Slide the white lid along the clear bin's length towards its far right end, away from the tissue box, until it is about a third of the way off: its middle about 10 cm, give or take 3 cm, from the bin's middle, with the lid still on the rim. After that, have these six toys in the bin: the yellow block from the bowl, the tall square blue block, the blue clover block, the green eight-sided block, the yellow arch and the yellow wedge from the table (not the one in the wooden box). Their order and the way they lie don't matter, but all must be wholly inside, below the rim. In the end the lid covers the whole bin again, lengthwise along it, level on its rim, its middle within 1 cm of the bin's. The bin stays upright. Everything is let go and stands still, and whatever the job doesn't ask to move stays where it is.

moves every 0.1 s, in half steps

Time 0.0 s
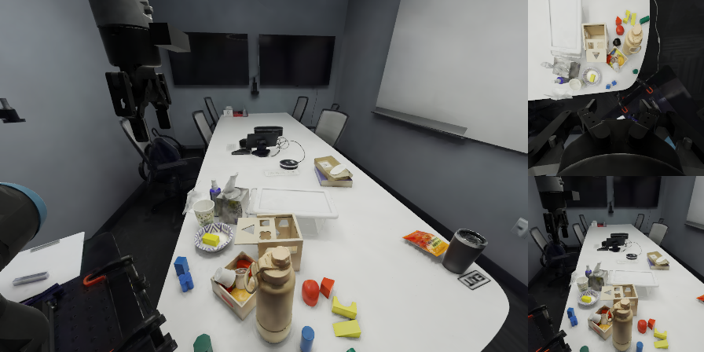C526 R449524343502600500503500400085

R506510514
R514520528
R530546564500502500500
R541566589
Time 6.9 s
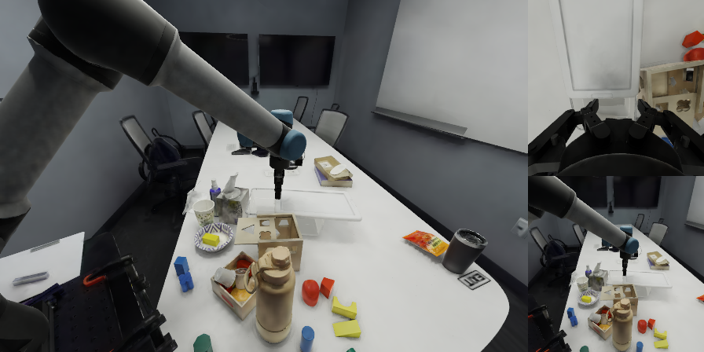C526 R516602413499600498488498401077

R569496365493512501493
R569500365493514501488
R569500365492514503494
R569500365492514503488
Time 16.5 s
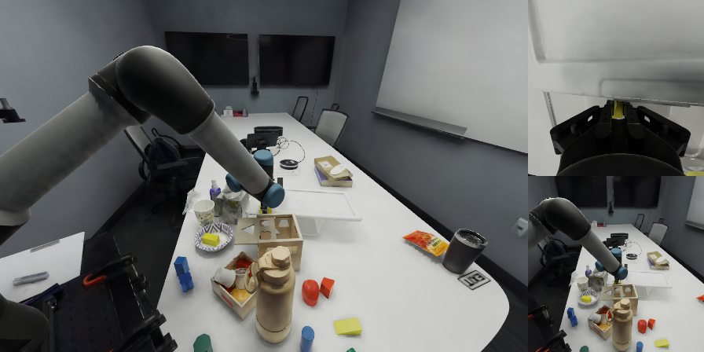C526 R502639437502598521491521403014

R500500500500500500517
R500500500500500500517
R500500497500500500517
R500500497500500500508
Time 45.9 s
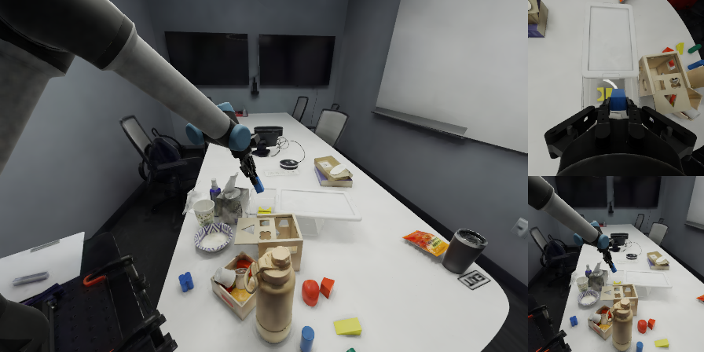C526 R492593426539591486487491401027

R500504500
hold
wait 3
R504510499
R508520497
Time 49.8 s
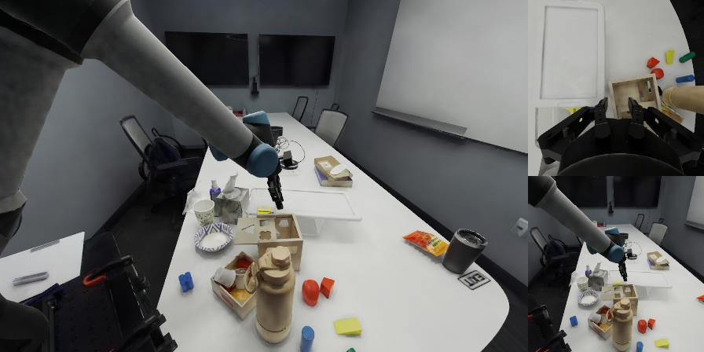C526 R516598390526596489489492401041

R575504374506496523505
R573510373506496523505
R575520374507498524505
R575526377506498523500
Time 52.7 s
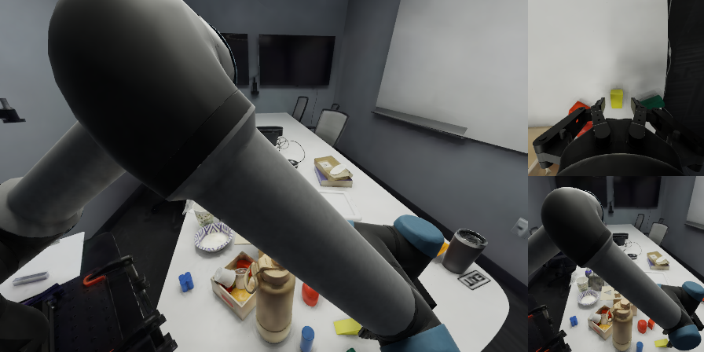C526 R559637319485599501496500400052

R492548506
R493534504
R494524503
R496510504
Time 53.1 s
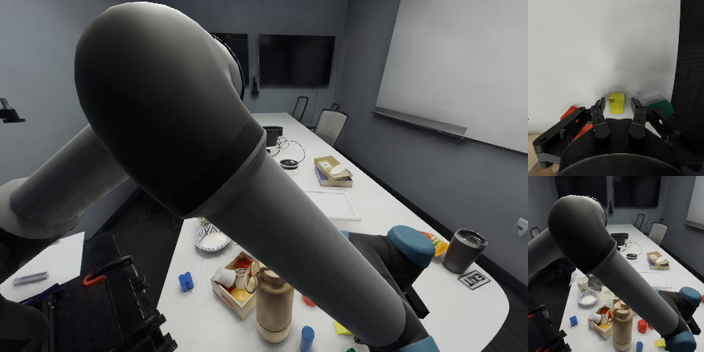C526 R558642319485599501496500400052

R497504503
R499500504500500500460
R499498504500500500460
R500496503500500500460
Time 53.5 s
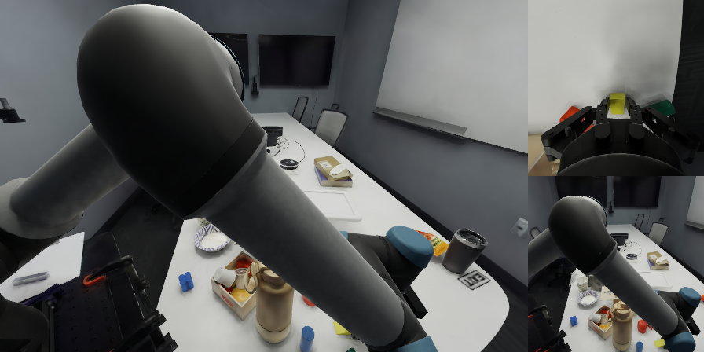C526 R557643319484599501496500400031

R500494500500500500465
R500494500500500500473
R501494501500500500473
R501494501500500500473
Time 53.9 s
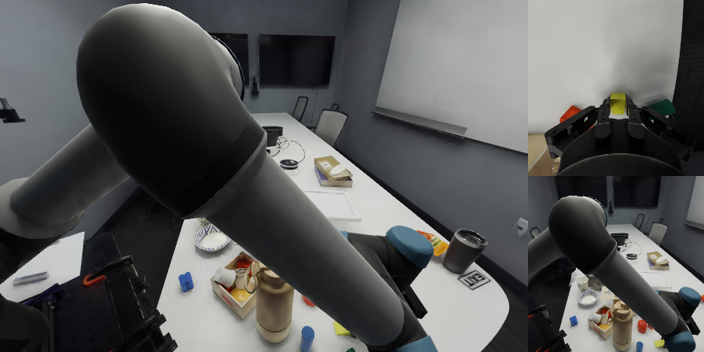C526 R557643319484599501496500400027

R501494501
R501496501
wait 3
R503482500
R506466500
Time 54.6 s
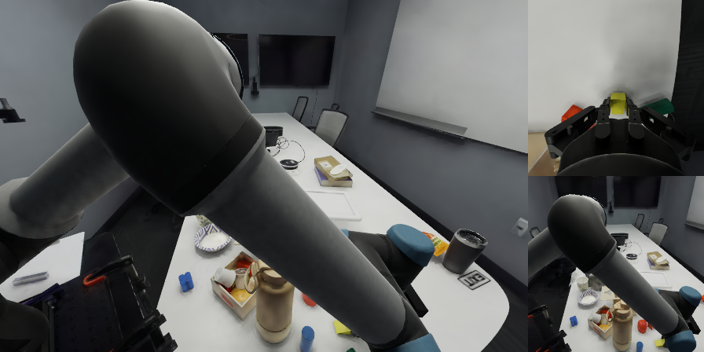C526 R557641319484599501496500400027

R509430517
R509406534
R496400575
R485414603
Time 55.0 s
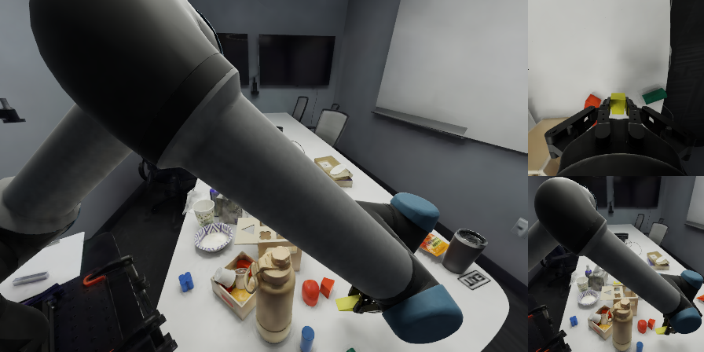C526 R557625328484599500496500400027

R478426625500502497490
R478428625
R475428625500502497490
R473428626500502497490
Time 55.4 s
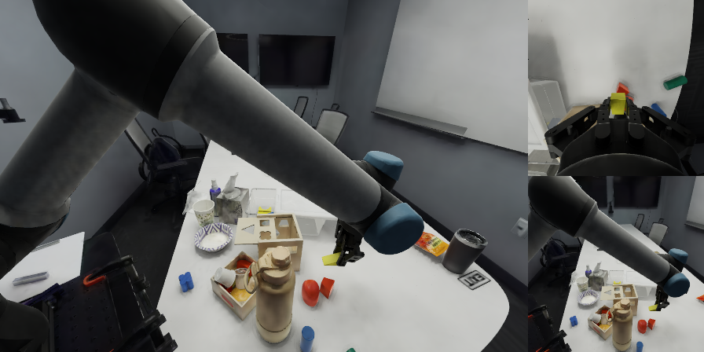C526 R553612351485599500495500400027

R468434626500502494490
R464440627
R455446627500502497490
R449452627500504497490
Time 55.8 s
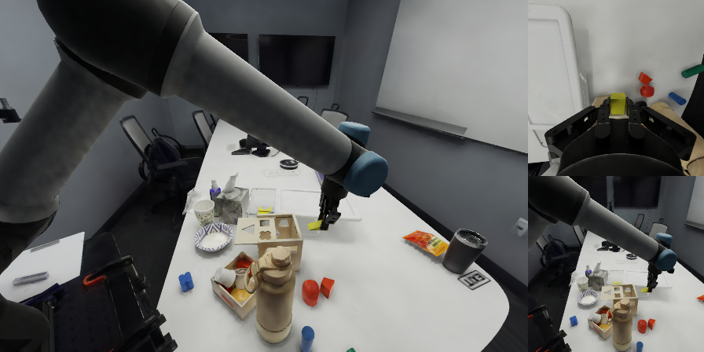C526 R545602374487599500494500400027

R441460625
R435466625501502496490
R428472623501502496490
R424478622
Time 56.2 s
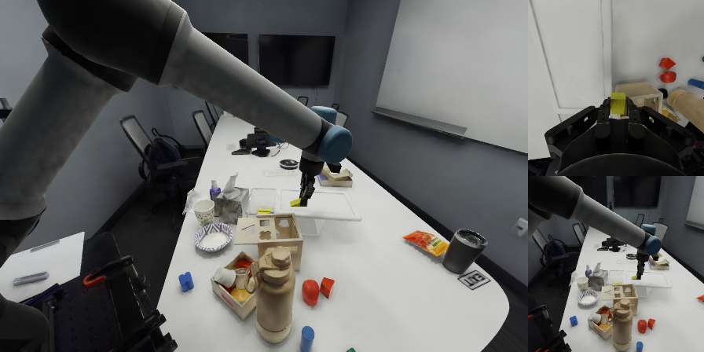C526 R533596397490599501492500400027

R420488618500502497490
R415494616
R413502613500502497490
R413508611
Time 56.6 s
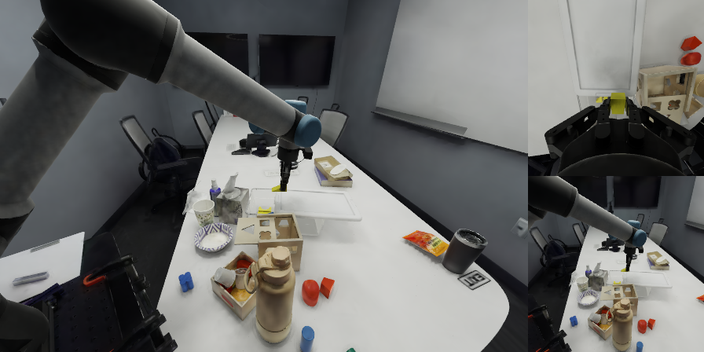C526 R517594418491600501491500400027

R425526592
R439538575
R465544544
R480540523
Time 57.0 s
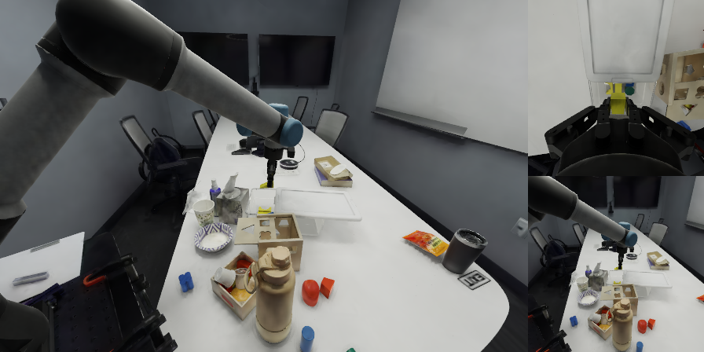C526 R507599430492600501491500400027

R496526504
R499516501
R500510500
R500510500
R500508500
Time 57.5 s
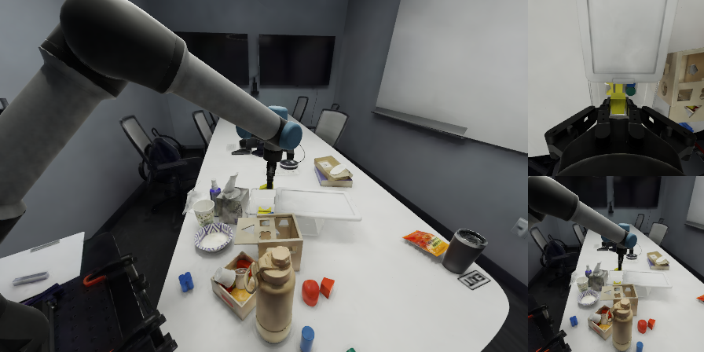C526 R506601431492600501491500400027

R500508500
R500506500
R500504500
hold
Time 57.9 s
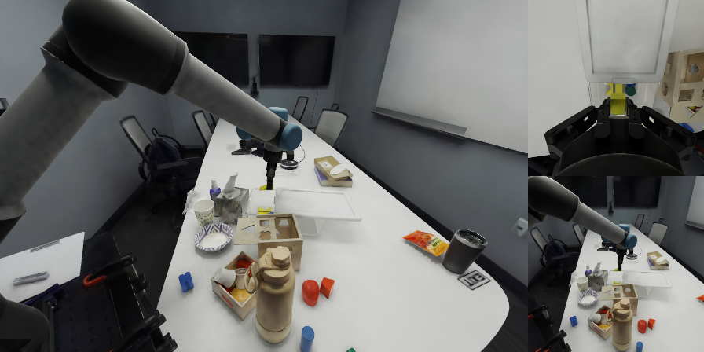C526 R506602431491600501491500400027

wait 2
R500510500504502499490
R499520499508502497490
R496548501514502497490
R496564501518502499490
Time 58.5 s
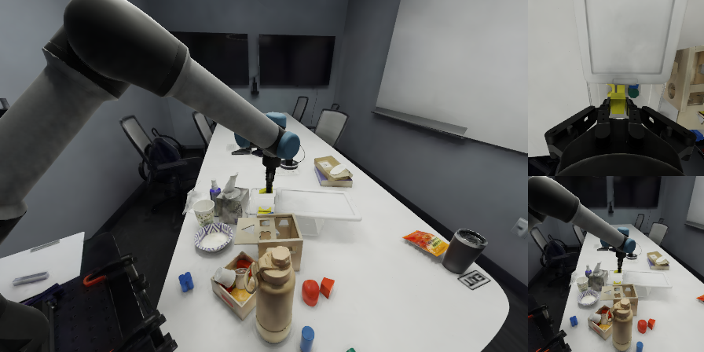C526 R506608431493599507490506401027

R496580504513502499490
R496586504
R494578506
R494566506
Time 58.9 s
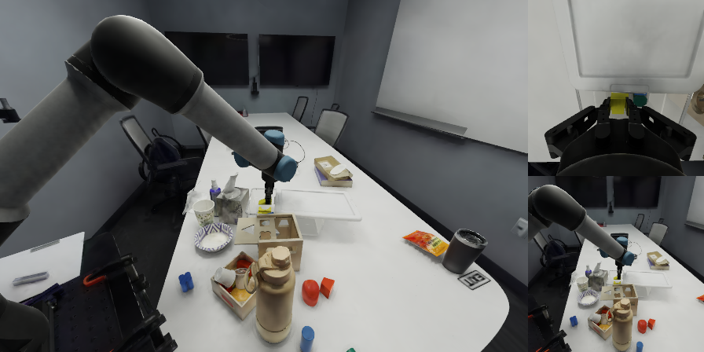C526 R505622432493599511489510401027

R494552506
R496550504
R497536503
R497526503
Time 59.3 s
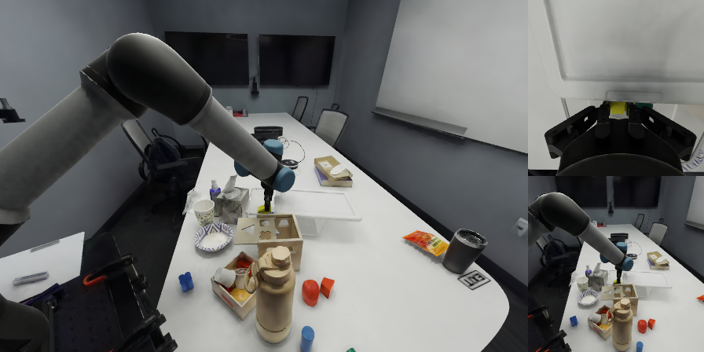C526 R504631433493599511489510401027

R499510504
R500504503
R501498501500500500515
R500498500500500500515
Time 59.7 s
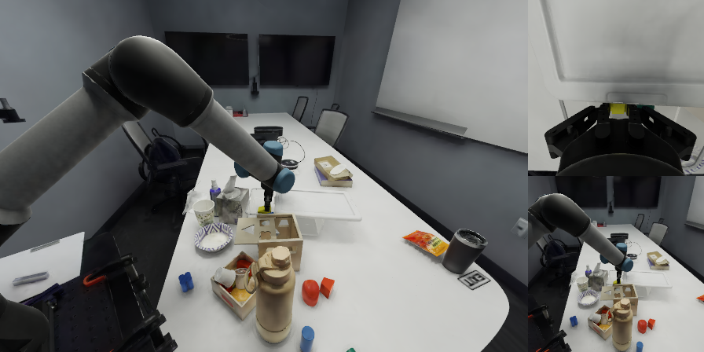C526 R504632433493599511489510401030

R499498499500500500515
R500498500500500500508
hold
hold
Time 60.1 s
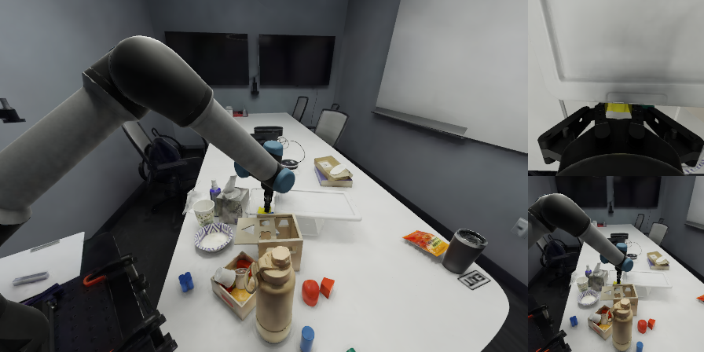C526 R504632433493599511489510401041

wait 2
R500482497
R501466496
R504426490
R506396486
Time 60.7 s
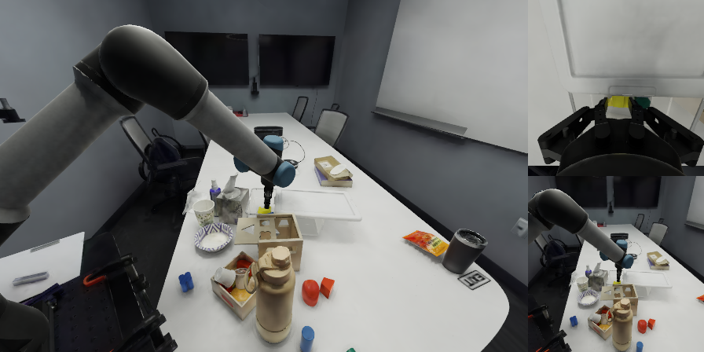C526 R504623432493599511489510401041

R493374465
R479374448
R452408418499492499500
R435440401497484497500
